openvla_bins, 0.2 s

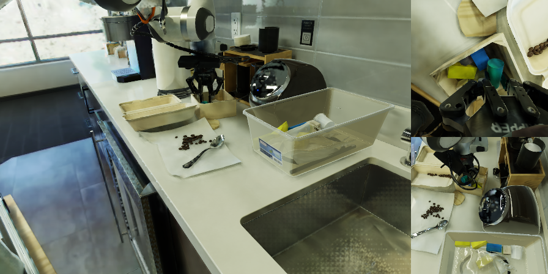R 3 -127 987, 5 89 45, -97 -7 24, 28. Camera 377, -6 -89 -45

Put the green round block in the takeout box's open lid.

128 128 128 128 128 128 0
